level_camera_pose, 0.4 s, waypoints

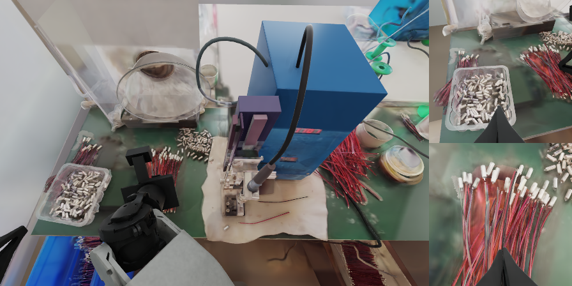R -134 439 122, -14 80 58, 97 -1 24, 1. L -319 332 3, 20 45 87, 97 1 -23, 0. Camera 478, 2 88 47, 100 -2 0
R466610280486580558597499524001 L420583251520545587597501477000

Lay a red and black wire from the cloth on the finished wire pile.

R466610281486580558597500523000
